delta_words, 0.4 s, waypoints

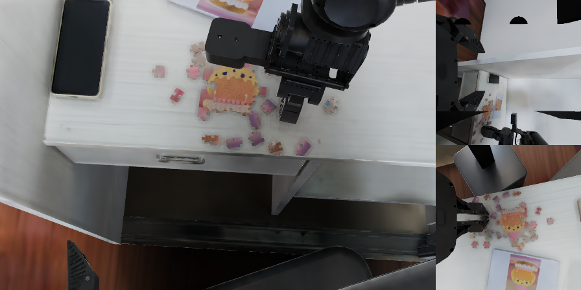R 109 783 263, 0 100 -1, 22 1 97, 14. L -227 640 52, -14 26 95, 99 2 14, 108. Camera 797, 0 97 25, 100 0 0

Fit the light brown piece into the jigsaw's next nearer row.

R left 40 up 17 near 4 ccw 3 close 3
